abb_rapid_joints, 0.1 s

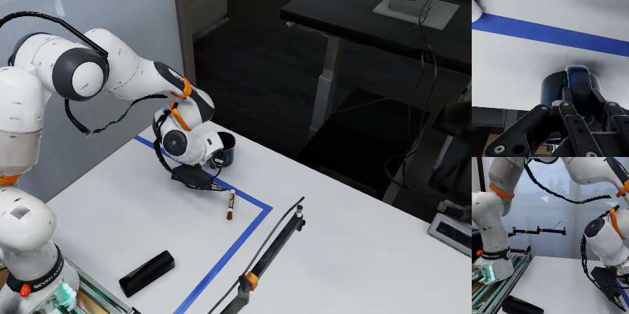R joints 5 31 -10 -121 124 163 -135, 620 -66 65, 62 14 -77, -22 98 1, 26. Camera -149 -704 1045, 59 41 -70, 57 -82 0
MoveAbsJ [5.1,30.7,-9.6,-120.7,123.9,163.2,-134.7], vmax, fine, tool0;
g_MoveTo 25.8;

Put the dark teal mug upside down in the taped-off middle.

MoveAbsJ [2.3,28.0,-3.9,-121.0,98.5,171.1,-110.0], vmax, fine, tool0;
g_MoveTo 0.3;
